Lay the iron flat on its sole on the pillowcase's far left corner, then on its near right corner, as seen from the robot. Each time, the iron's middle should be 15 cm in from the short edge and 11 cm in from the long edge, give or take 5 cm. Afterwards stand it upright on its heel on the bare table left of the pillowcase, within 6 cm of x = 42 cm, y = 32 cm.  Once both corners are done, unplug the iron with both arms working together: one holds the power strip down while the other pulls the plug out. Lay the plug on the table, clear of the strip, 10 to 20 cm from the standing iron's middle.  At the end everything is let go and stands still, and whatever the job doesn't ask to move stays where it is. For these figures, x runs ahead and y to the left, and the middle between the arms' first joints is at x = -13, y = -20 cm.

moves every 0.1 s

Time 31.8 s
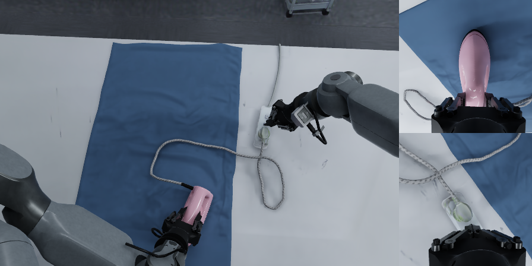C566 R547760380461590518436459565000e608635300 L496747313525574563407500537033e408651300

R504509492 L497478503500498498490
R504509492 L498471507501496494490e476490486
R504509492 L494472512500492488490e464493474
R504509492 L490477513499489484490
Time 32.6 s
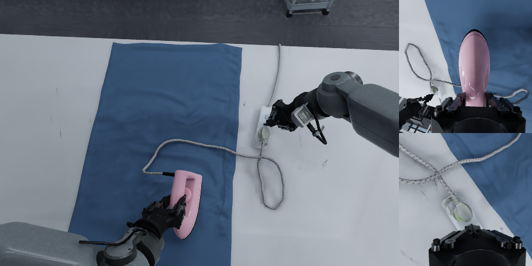C566 R547760380461590518436459565000e608635300 L487732320532567567406533512033e386644279

R504509492 L485483516498488484490
R504509492 L484484516498487484490
R504509492 L484485516498487484490
R504509492 L482487516497487485490e483495464
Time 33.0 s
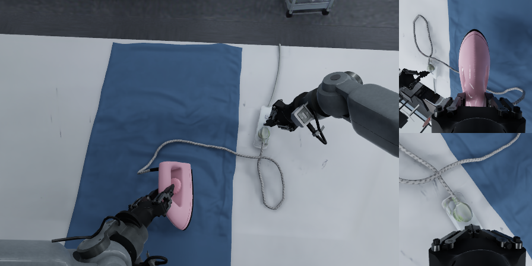C566 R547760380461590518436459565000e608635300 L479729324534563570416553493033e377641265

R504509492 L480488518497487485490e485496464
R504509492 L478490519498487485490
R504509492 L478492518498486486490
R504509492 L477493517497486487490
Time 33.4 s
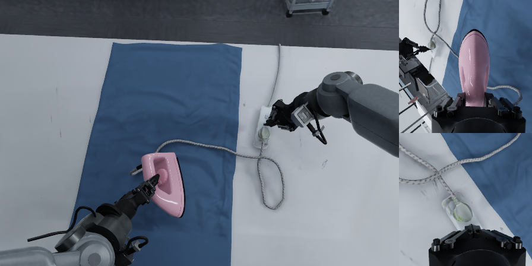C566 R547760380461590518436459565000e608635300 L470727329534561572432569474033e373639254

R504509492 L476494518497486487490
R504509492 L475494519497486487490
R504509492 L475495518497486487490
R504509492 L475495518498486487490
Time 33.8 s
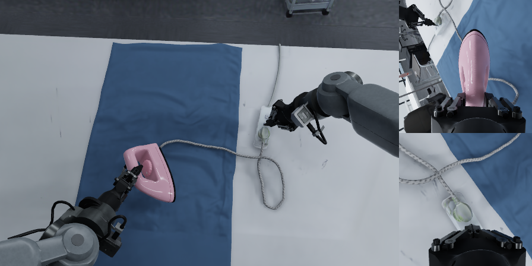C566 R547760380461590518436459565000e608635300 L460727334530559575454578457033e371636248

R504509492 L475496518498486487490
R504509492 L475497518498486487490
R504509492 L475496518498486487490
R504509492 L474496518498486487490
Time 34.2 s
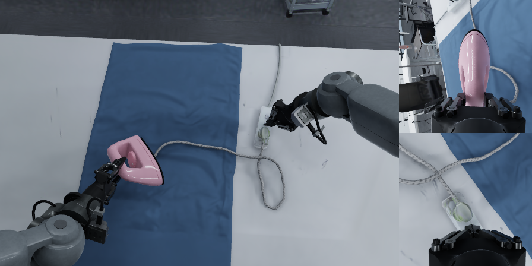C566 R547760380461590518436459565000e608635300 L449728339526558577480581445033e370633244

R504509492 L474496518498487487490
R504509492 L474496518498487487490
R504509492 L474495518498486487490
R504509492 L474495518499486487490
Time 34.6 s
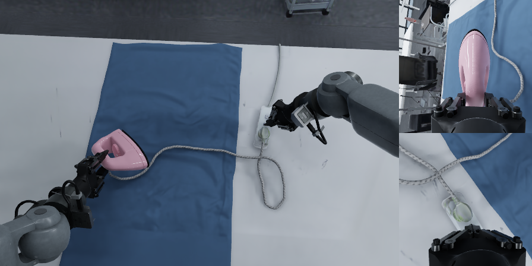C566 R547760380461590518436459565000e608635300 L439729343522558579508579439033e370632241

R504509492 L475494519499487486490
R504509492 L474495519499487486490
R504509492 L473494520500486487490
R504509492 L473493520500486487490
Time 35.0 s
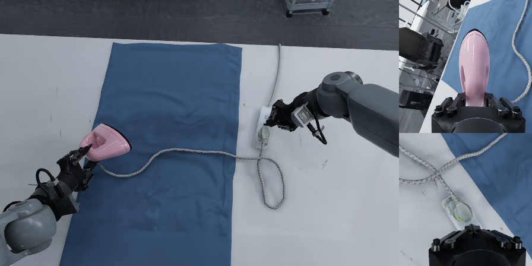C566 R547760380461590518436459565000e608635300 L429730347518557580536572440033e370630240

R504509492 L474493520500486486490
R504509492 L473493521500486486490
R504509492 L473493521500487486490
R504509492 L472492520501487486490
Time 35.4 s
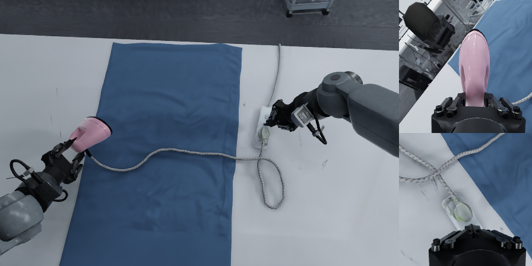C566 R547760380461590518436459565000e608635300 L419731352514557581561560448033e370630239

R504509492 L472493520501487486490
R504509492 L472495520500486486490
R504509492 L473497520500487486490
R504509492 L475498520501487486490
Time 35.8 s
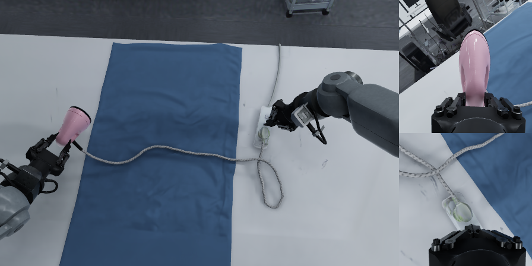C566 R547760380461590518436459565000e608635300 L408733357510556582581543461033e370630239

R504509492 L474501520501487486490
R504509492 L473504519501488486490
R504509492 L472508518500488485490
R504509492 L471511517500487485490e502514505
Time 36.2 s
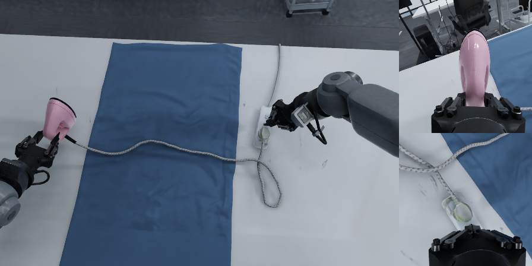C566 R547760380461590518436459565000e608635300 L398737362507556583594523477033e370633242

R504509492 L471514517500487486490e502517506
R504509492 L473514516501488486490
R504509492 L480508513501493491490
R504509492 L486506510501496495490
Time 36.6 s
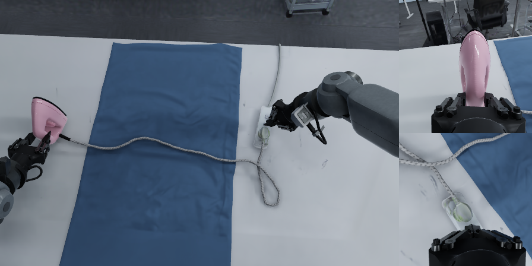C566 R547760380461590518436459565000e608635300 L390745365505556583599507489033e371638245

R504509492 L491506510502496496490
R504509492 L493508509502496496490
R504509492 L493507508501497497490
R504509492 L493504506501498498490
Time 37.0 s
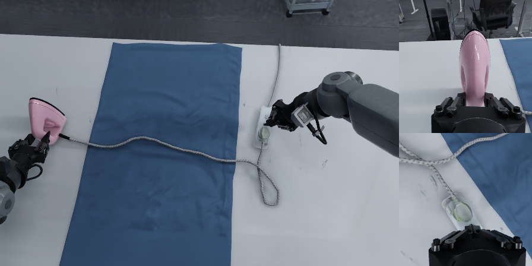C566 R547760380461590518436459565000e608635300 L388749366504556583600502494033e372642247

R504509492 L496502506
R504509492 L498501505
R504509492 L500499505
R504509492 L499499504
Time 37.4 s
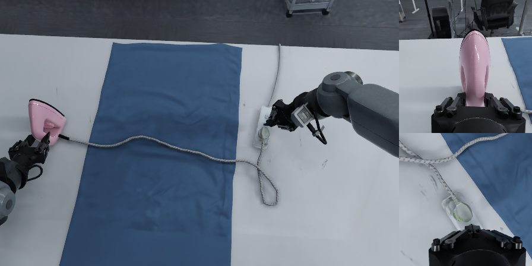C566 R547760380461590518436459565000e608635300 L387751367504555583600502495033e372643248

R504509492 L499500504
R504509492 L500501503
R504509492 L501503501
R504509492 L501503500
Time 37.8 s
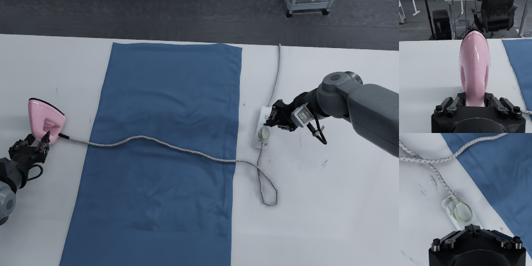C566 R547760380461590518436459565000e608635300 L387751368503554584600502495033e373644249

R504509492 L501502500
R504509492 L501502500
R504509492 L501502500
R504509492 L501502500
R504509492 L501502500
R504509492 L501502500
R504509492 L501502500
R504509492 L500501500500500500514
R504510492 L499500501500500500510
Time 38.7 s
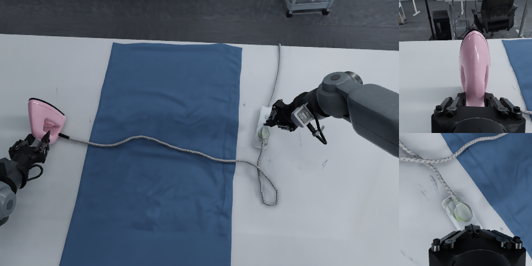C566 R547760380461590518436459565000e608635300 L387752368503554584600502495037e373643248

R504510492 L499496495500500500509
R504510492 L499491488
R504510492 L499486479
R504510492 L500484474
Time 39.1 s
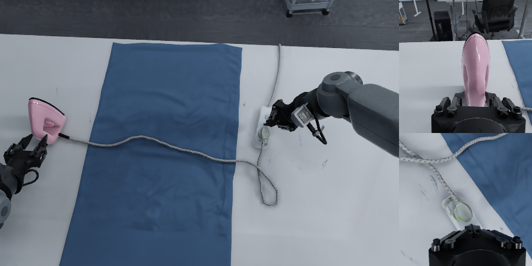C566 R547760380461590518436459565000e608635300 L386748362503554584600502495042e371639245

R504510492 L507483473
R504510492 L514482473499501499500
R504510492 L528485481498501499500
R504510492 L534487488497501500500
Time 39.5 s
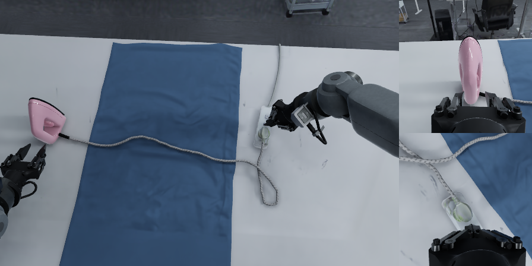C566 R547760380461590518436459565000e608635300 L391742353502556583600502495042e370631239

R504510492 L543488494
R504510491 L539487498499501499500
R504510491 L540491498498502499500
R504511491 L541491500498503499500
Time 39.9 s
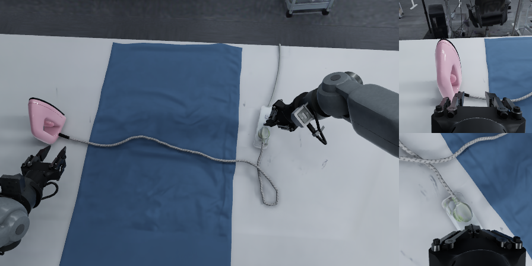C566 R547760380461590518436459565000e608635300 L406739351504559580600502494042e370631239

R504511491 L542493501499503499500
R504511491 L541494502499503500500
R505511491 L542496503498504500500
R505511491 L541496504498504499500
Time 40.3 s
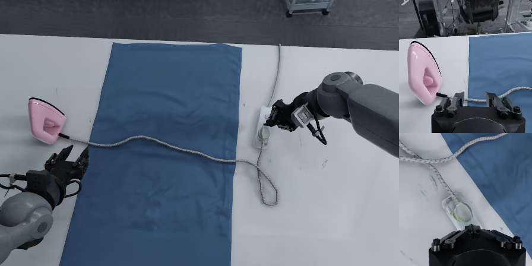C566 R547760380461590519436459565000e608635300 L421739351507562578599502490042e370635242

R505511491 L540497505499504499500
R505511491 L539499505499504500500
R505511491 L539499505498505500500e505522508
R505511491 L539498505498505499500e506523508
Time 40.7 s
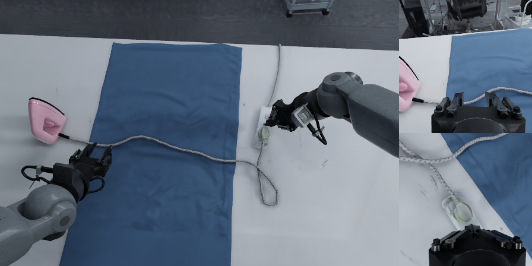C566 R547760380461590519436459565000e608635300 L436739353511565575599502484042e372643247

R505511491 L537499503499504499500
R505511491 L538500503498504500500
R505511490 L539500503498504500500
R505512490 L539497506499504500500
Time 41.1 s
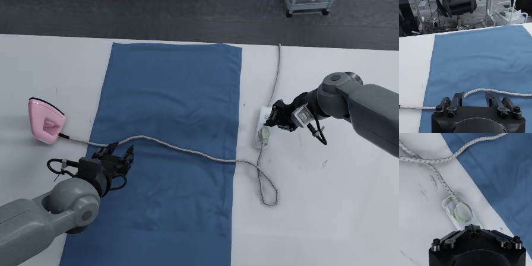C566 R547760380461590519436459565000e608635300 L450740354515567572598502479042e376651252

R505512490 L539499505498504500500
R505512490 L539499505498504500500
R505512490 L538499505499504500500e515525513
R505512490 L536499505499504500500e516526512
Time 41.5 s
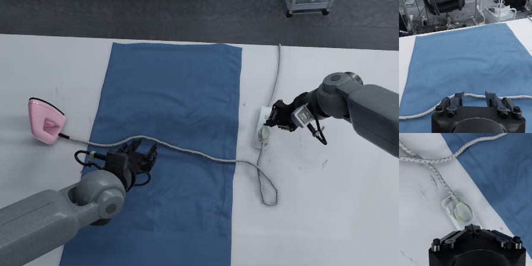C566 R547760380461590519436459565000e608635300 L466741355518570569596502473042e381660259

R505512490 L536501504498504500500
R505512490 L536501505498504500500
R505512490 L536500505498504500500
R505512490 L536500504498504501500
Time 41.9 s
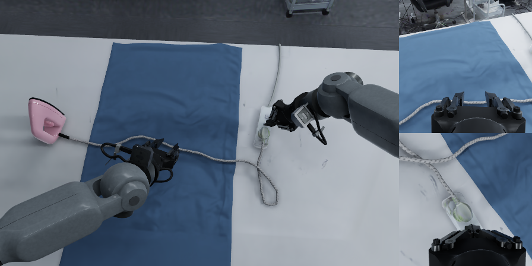C566 R547760380461590519436459565000e608635300 L480742356522572566594501467042e388668266

R505512490 L536500504498504501500
R505512490 L537500505498504500500
R505512490 L535501505498503501500
R505513490 L535501505498503501500
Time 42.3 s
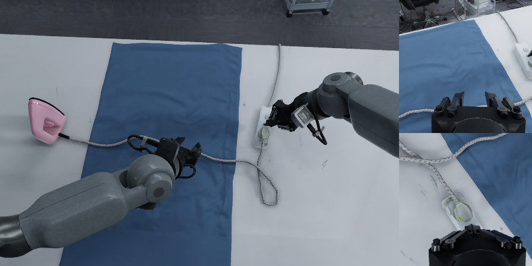C566 R547760380461590519436459565000e608635300 L495743358524575562593501462042e397674275

R505513489 L537501504498504501500e524503526
R505513489 L535501505499504501500e524499528
R505513489 L535501506499504501500
R505513489 L535502505498504501500
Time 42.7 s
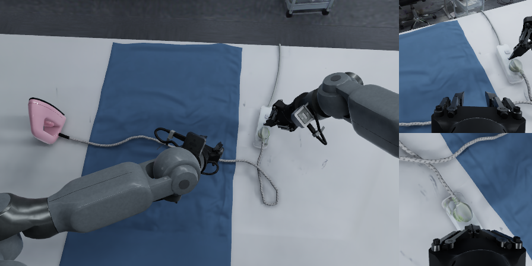C566 R547760380461590519436459565000e609635300 L510744359527577558590501457042e407676284

R506513489 L536502505498504501500
R506513489 L535502506498504501500e528492527
R505513489 L534504506498505502500e528487530
R506513489498499498500 L533504510498506503500
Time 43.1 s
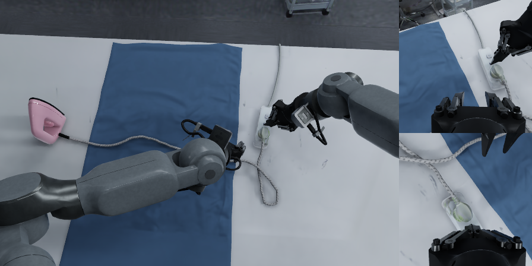C566 R547760380461590519436459565000e609635300 L524745361529579553587501451042e418675294

R506513489498499498500 L520504506498503502500
R506513489498500498500 L516504507499503501500
R506513489498500498500 L517506507498504502500e517482520
R506513488497500498500 L521504507498504501500e520477524
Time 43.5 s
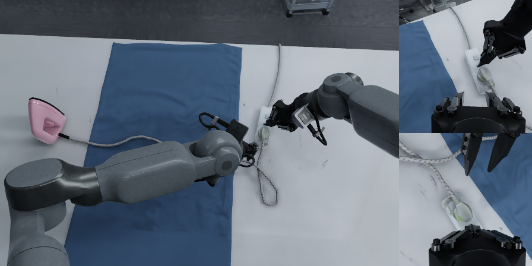C566 R547760380460590519436458565000e609635300 L533747362531582549584500446042e426672300

R506513488497499498500 L510500509
R506513489497499498500 L507503506500502502500
R506514489498499498500 L510504503499503501500e512484513
R506514489498500497500 L512501504e513479516
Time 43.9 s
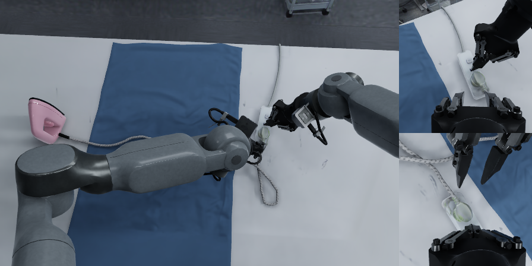C566 R547760380460590519436458565000e609635300 L537749363532583547582500443042e431667305

R506513488498500497500 L505500507500502502500
R506513488497499498500 L505501504
R506514488497499498500 L506501504
R506514488497499498500 L505501503500501500500e508484510
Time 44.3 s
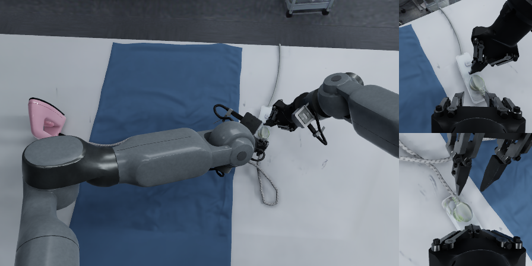C566 R547760380460590519436458565000e609635300 L539750364531583545581501442042e434663308

R506514488497500497500 L506501502499502500500e509480512
R506514488497500497500 L504499505
R506513488498499498500 L503499504
R506513488498499498500 L501499501
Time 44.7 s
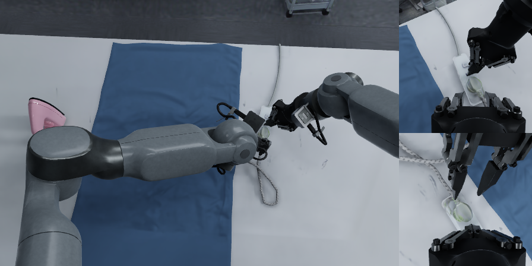C566 R547760380460590519436458565000e609635300 L541750365532584544580501441042e437659311

R506514488498499498500 Le502492504
R506514488497500498500 Le502492504
R506513488497500498500 L501498502
R506513488497499497500 L502498501
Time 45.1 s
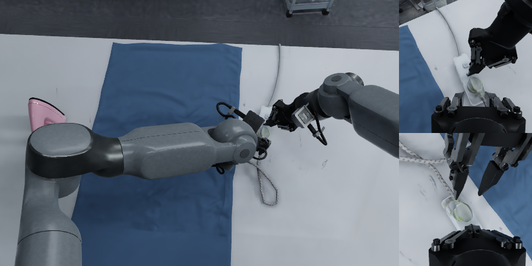C566 R547760380460590519437458565000e609635300 L541750365532584545580501441042e437657311

R506514488497499497500
R506514488498499497500
R506513488498500498500
R506513488497500498500
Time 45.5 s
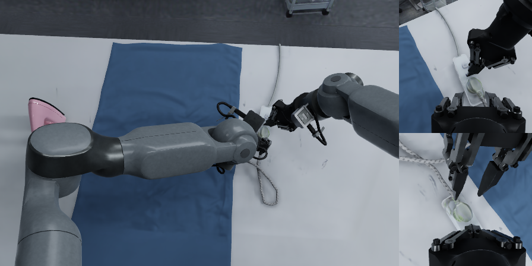C566 R547760380460590519437458565000e609635300 L541750365532584544580501441042e437657311

R506514488497499498500
R506514488497499498500
R506514488498499497500
R506513488498499497500
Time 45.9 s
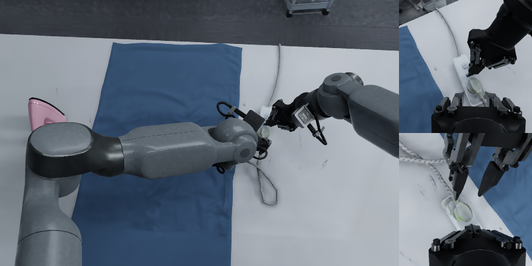C566 R547760380460590519437458565000e609635300 L541750366532584545580501441042e437657311

R506513488497499498500
R506514488497499498500
R507514488497500498500
R506513488498500497500
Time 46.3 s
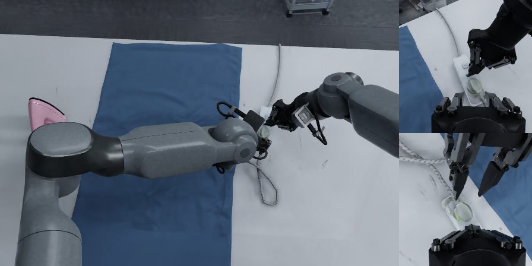C566 R547760380460590519437458565000e609635300 L541750366532584545580501441042e437657312

R506513488498500497500
R506514488497499498500
R506514488497499498500
R507514488497499498500
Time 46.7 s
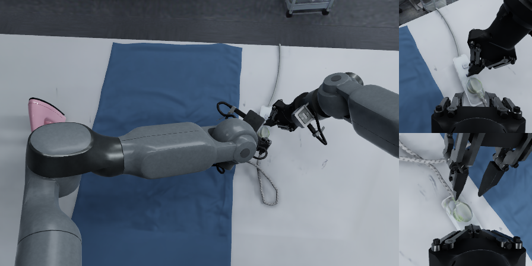C566 R547760380460590519437458565000e609635300 L541750366532584545580501441042e437657312

R506513488498499498500
R506513488498500497500
R506514488497500497500 L503506503
R507514487497499498500 L506511507
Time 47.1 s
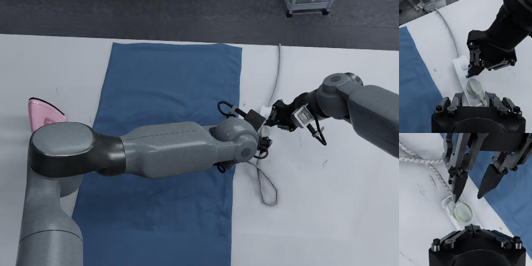C566 R547760380461590519437458565000e609635300 L542751367532584545580501440042e438657312

R507513487497499498500 L505514508
R507514487497499498500 L502514507e512498503
R507514487497499498500 L502512505e511496503
R507514488497499497500 L501508505
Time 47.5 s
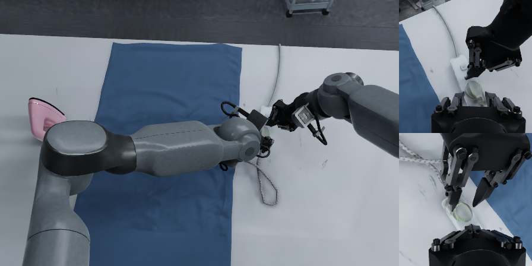C566 R547760380460590519437458565000e609635300 L544755369532584544580501440042e443657313

R506514488498500497500 L501506505
R507514487498500497500 L501506504
R507513487497499498500 L501505502
R507513487497499498500 L501506501
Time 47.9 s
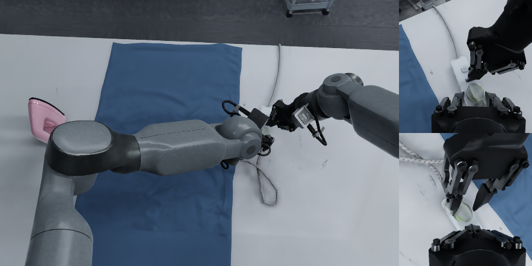C566 R547760380460590519437458565000e609635300 L545757371532584545580501441042e445658313

R507514487497499498500 L501506501
R507514488497499497500 L501506500
R507514488497499497500 L500504500e504497502
R507514488497500497500 L500503499e503496502
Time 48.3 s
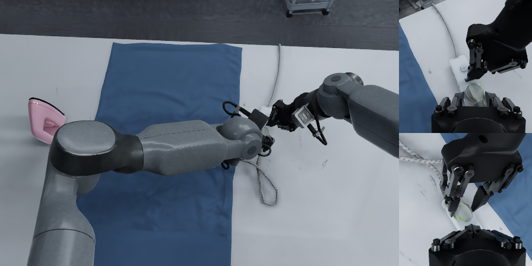C566 R547760380460590519436458565000e609635300 L545759371532584544580501441042e446658313

R507513488498500498500
R507513487498499498500
R507514487497499498500
R507514488497499497500
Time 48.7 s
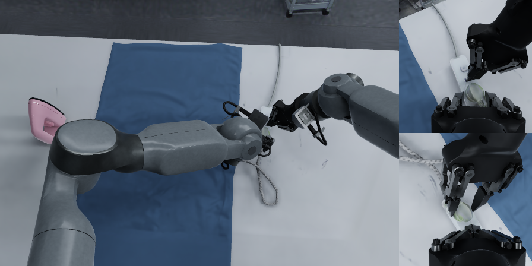C566 R547760380460590519437458565000e609635300 L545759371532584544580501441042e446657313

R507514488497499497500
R507514488497499497500
R507513488497500497500
R507513488497500497500
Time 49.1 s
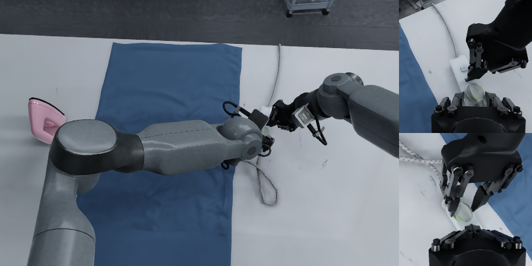C566 R547760380460590519437458565000e609635300 L545759371532584544580501441042e446657313

R507514487498499498500
R507514487498499498500
R507514488497499498500
R507514488497499497500
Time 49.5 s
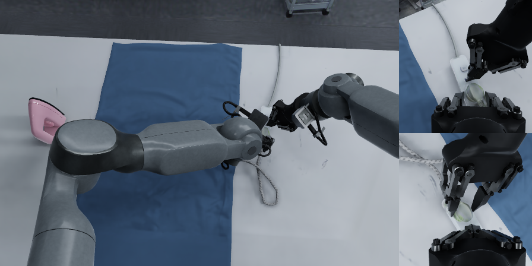C566 R547760380460590519437458565000e609635300 L545759371532584544580501441042e446657313

R507514488497500497500
R507513487497500497500
R507513487497499497500
R507514488497499497500
